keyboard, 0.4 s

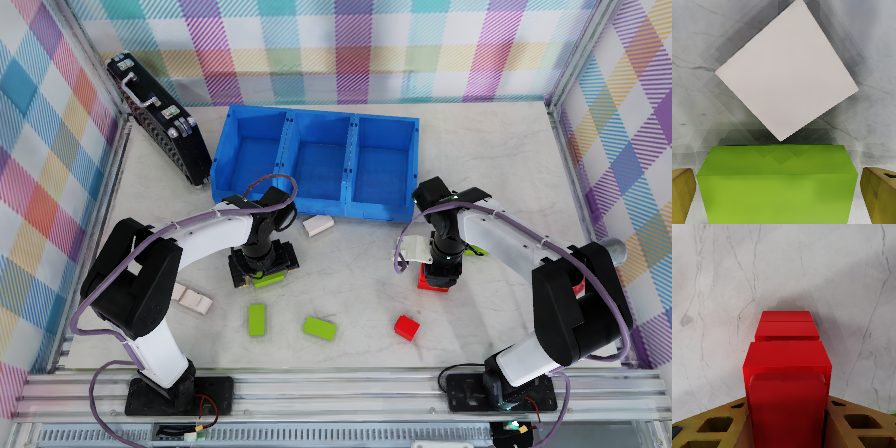R 190 888 394, 1 100 0, 14 0 99, 31. L -168 930 410, 0 100 0, 95 0 33, 85. Camera 950, -2 87 50, 100 2 0

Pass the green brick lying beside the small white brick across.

R> x31 L> d1 w1
